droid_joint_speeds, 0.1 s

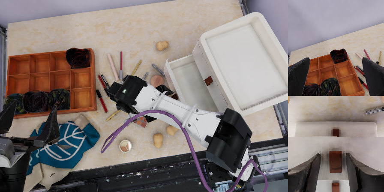R joints 51 125 106 -91 24 -46, 279 -114 120, 8 -50 -86, 98 19 -1, 43. L joints 1 28 29 8 19 6, 276 263 318, 94 -30 13, -29 -95 -15, 89. Camera 157 6 764, 23 -4 -97, -16 -99 0

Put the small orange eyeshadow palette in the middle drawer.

[0.16, -0.14, 0.30, -0.10, -0.13, -0.32, 0.37, 0.00, 0.00, 0.00, 0.00, 0.00, 0.00, 0.01]
